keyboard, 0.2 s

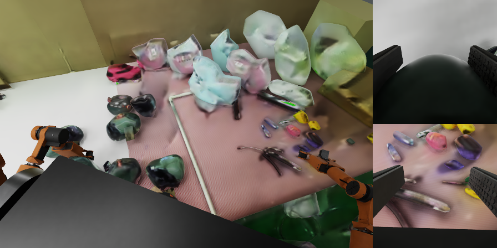R 581 746 395, 24 66 71, 95 0 -33, 73. L -513 827 406, -2 98 19, 100 1 4, 73. Base. Head 20 53. Camera 910, 0 80 61, 100 0 0

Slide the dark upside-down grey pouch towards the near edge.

L> a8 r12 w11 l1
